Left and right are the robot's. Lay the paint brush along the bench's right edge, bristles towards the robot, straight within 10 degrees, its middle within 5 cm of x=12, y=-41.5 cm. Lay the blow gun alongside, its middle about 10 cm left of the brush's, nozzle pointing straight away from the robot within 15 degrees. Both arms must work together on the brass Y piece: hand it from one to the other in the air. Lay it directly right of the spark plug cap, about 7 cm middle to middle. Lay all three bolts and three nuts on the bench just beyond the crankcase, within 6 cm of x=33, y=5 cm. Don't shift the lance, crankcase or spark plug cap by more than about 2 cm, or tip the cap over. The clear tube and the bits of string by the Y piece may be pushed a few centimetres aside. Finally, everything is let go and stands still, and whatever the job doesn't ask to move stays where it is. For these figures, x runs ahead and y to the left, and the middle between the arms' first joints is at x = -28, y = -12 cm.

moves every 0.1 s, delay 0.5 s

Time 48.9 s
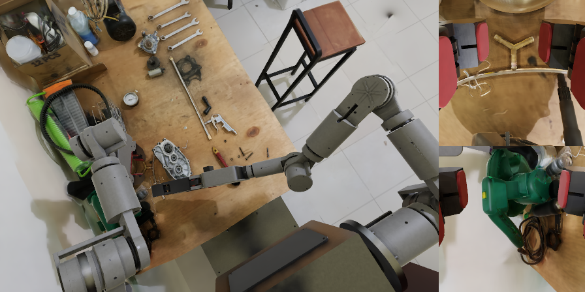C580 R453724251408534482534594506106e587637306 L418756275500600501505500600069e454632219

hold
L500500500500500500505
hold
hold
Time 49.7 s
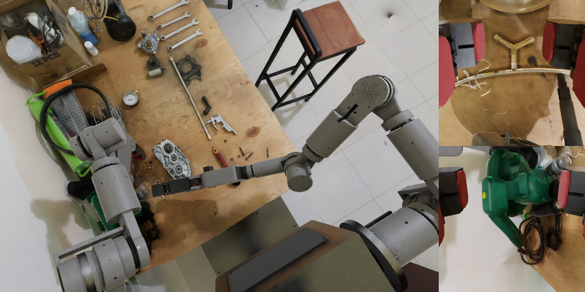C580 R453724251408534482534594506106e587637306 L418756275500600501505500600071e454632219

hold
hold
L500500500500500500505
hold
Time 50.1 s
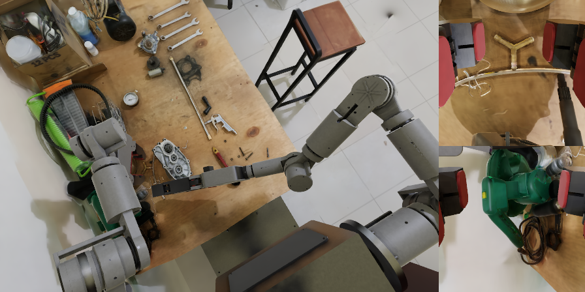C580 R453724251408534482534594506106e587637306 L418756275500600501505500600073e454632219

hold
hold
hold
L500500500500500500506
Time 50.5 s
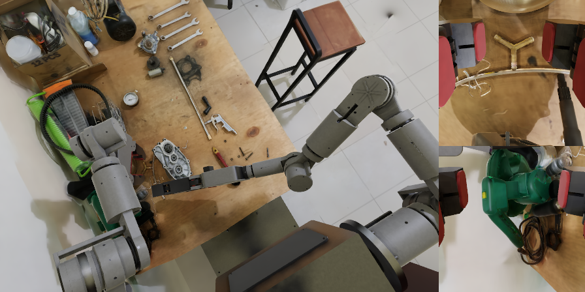C580 R453724251408534482534594506106e587637306 L418756275500600501505500600073e454632219

hold
hold
hold
hold
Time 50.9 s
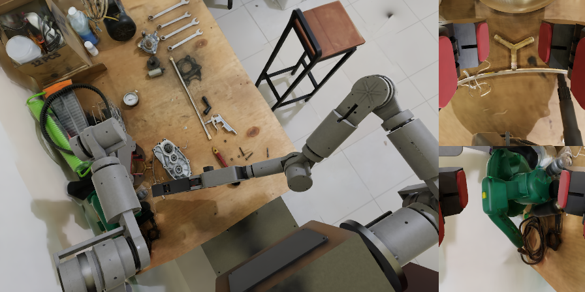C580 R453724251408534482534594506106e587637306 L418756275500600501505500600071e454632219

L501502500500502500505
L501504501
L501504501500503500500
L501503500
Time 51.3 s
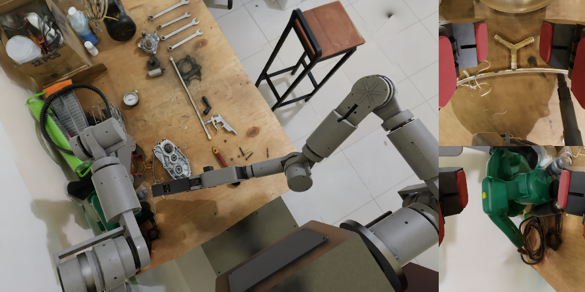C580 R453724251408534482534594506106e587637306 L418756275500600501505500600064e454632219

L500502500
L500503500500500500506
L500503500
L500503500
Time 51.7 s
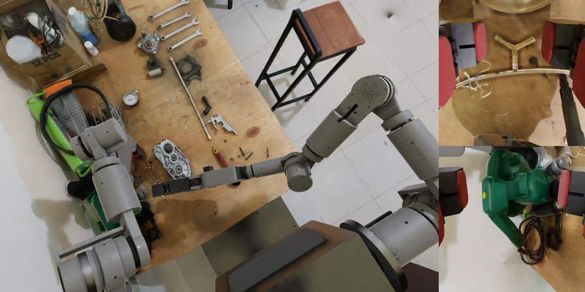C580 R453724251408534482534594506106e587637306 L418758274500600500507500600065e454632219

L500502501
L500502500
L500502500500500500505
L500502500
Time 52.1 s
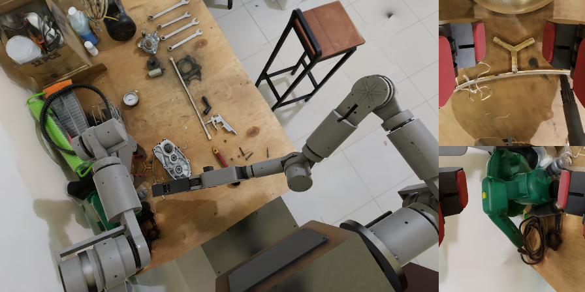C580 R453724251408534482534594506106e587637306 L417758275499600500508500600070e454633219

L500502500
L500502500
L500503500
L500503500500500500505
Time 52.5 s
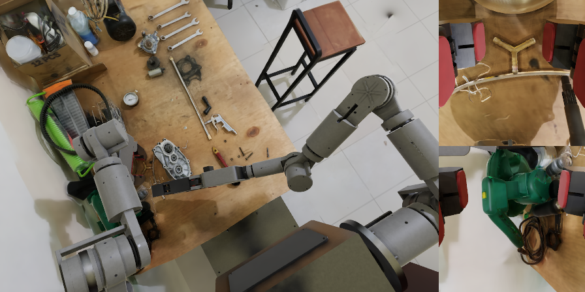C580 R453724251408534482534594506106e587637306 L418759275499600500508500600073e454633219

hold
hold
L500501500
hold
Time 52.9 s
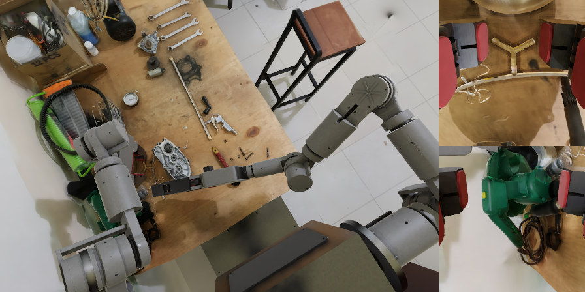C580 R453724251408534482534594506106e587637306 L418760275499600500508500600073e454634219

L500501500500500500505
hold
hold
hold
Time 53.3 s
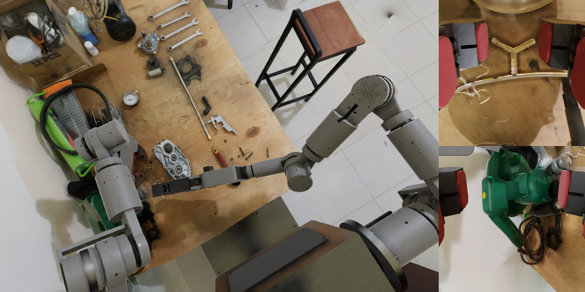C580 R453724251408534482534594506106e587637306 L418761275499600501508500600066e454634219

hold
hold
hold
hold
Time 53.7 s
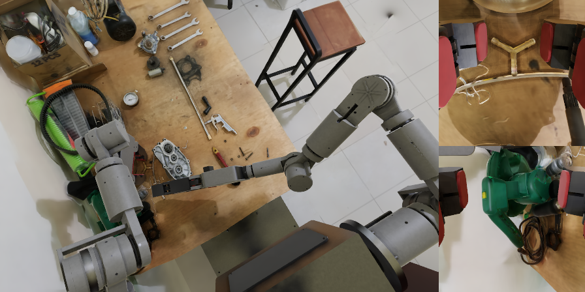C580 R453724251408534482534594506106e587637306 L418761275499600501508500600070e454634220

hold
L500500500499500499500
L500501500498500498500
hold
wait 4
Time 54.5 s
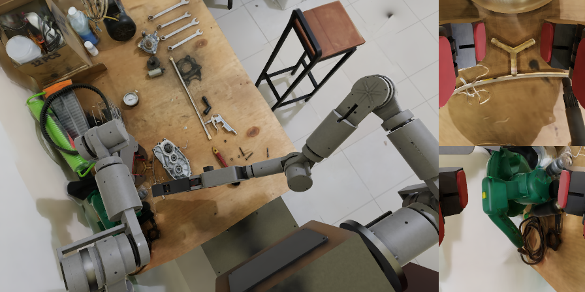C580 R453724251408534482534594506106e587637306 L418761275500600499509501600070e453635220

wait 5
L500499500500500501500
L500499500501500502500
L500500500501500501495
L500500501501500500495
L500501500500500500493
L500501500500500500493
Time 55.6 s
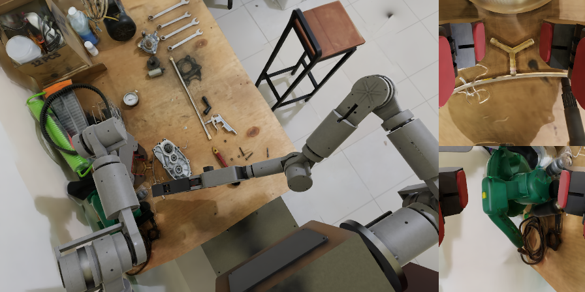C580 R453724251408534482534594506106e587637306 L418761275501600499509501600070e452636220

L500501499500500500496
hold
L500500501500500500496
L500501500
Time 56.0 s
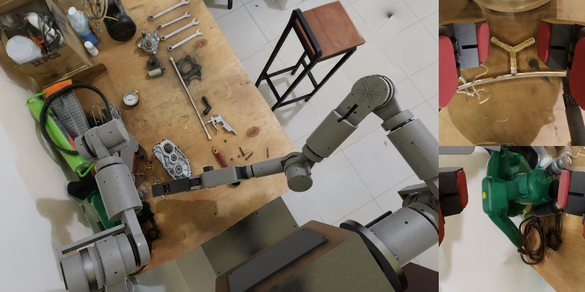C580 R453724251408534482534594506106e587637306 L418761275500600500509500600054e454635220

L500501499500500500505
L500501500500500500495
L500501500500500500494
L500502500
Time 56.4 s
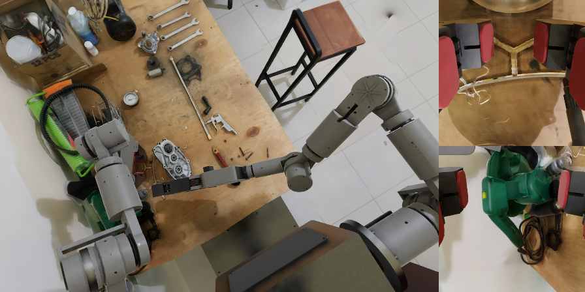C580 R453724251408534482534594506106e587637306 L418761275500600500509500600047e454635220

L500501500500500500496
L500502500
L500502500
L500502500
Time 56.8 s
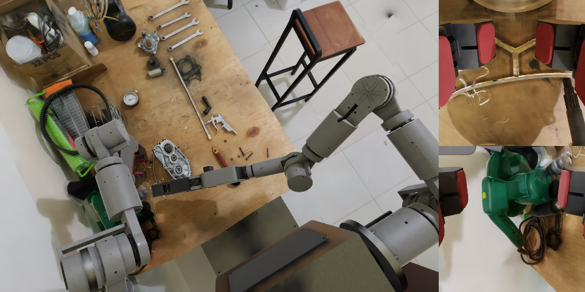C580 R453724251408534482534594506106e587637306 L418762275500600500508500600038e454635220

L500502501500500500496
hold
L500501500500500500493
L500501499500500500495
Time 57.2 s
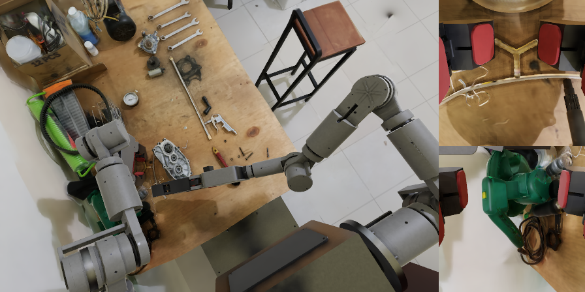C580 R453724251408534482534594506106e587637306 L418762275500600500508500600030e454635220

L500501499500500500495
L500501500500500500507
hold
hold
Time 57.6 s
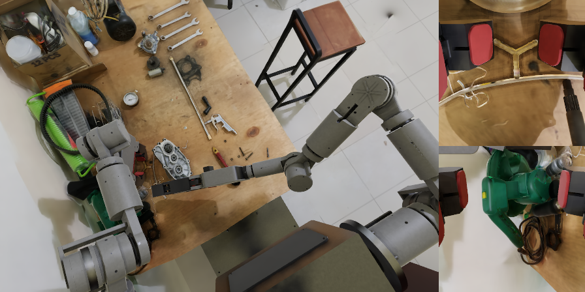C580 R453724251408534482534594506106e587637306 L418763275500600500509500600027e453636220

hold
hold
hold
hold
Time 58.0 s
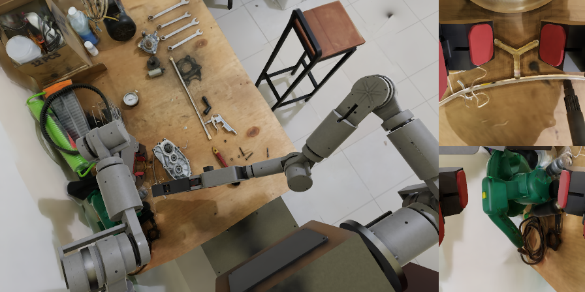C580 R453724251408534482534594506106e587637306 L418763275500600500509500600025e454636220

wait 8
L500499500
hold
hold
L499499499
L499497500
L500497501
L500498500
L500498500
L499497500
L499497500
L500498499
hold
hold
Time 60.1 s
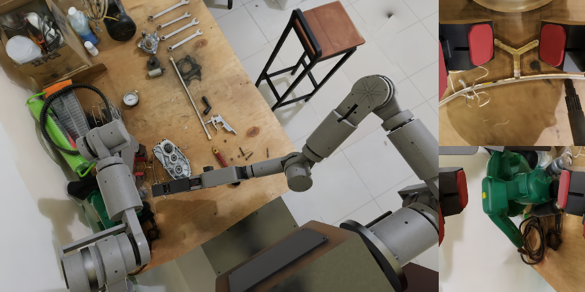C580 R453724251408534482534594506106e587637306 L418762275500600500509500600025e454635220

hold
hold
L499498501
L499496501
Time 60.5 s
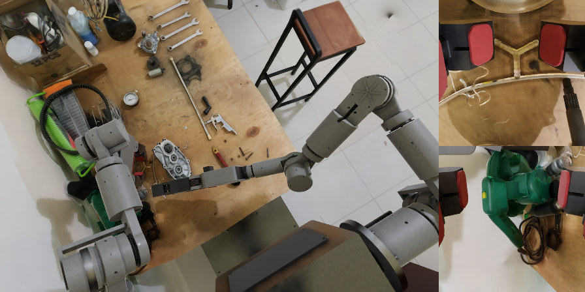C580 R453724251408534482534594506106e587637306 L418761275500600500508500600025e454635220

L499493500
L499491500
L499488500
L499484500
L499481500
L499479500
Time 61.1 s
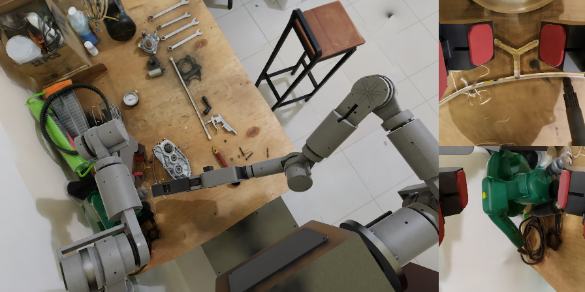C580 R453724251408534482534594506106e587637306 L418760275500600500509500600025e453634220

L500481500500499498500
L500483499500498497500
L501485497500497496500
L502485497500497496500
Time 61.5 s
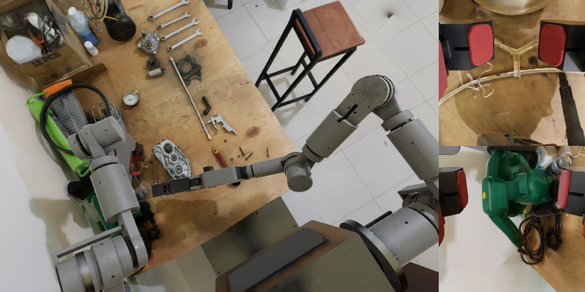C580 R453724251408534482534594506106e587637306 L417754275500600500509500600025e453632219

L503485496500497496500
L505485494500497495500
L505486493500497495500
L505487492501497495500
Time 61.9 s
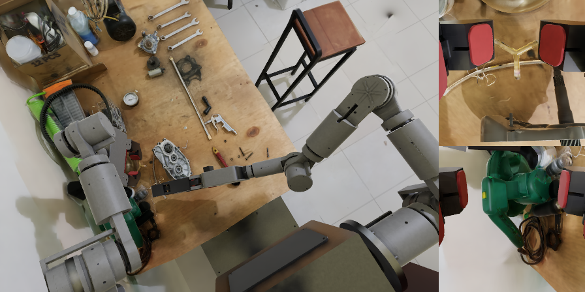C580 R453724251408534482534594506106e587637306 L417746274503600500506500600025e450628218

L507489491501497495500
L508489491500497496500
L508491491500497496500
L507493490500498496500
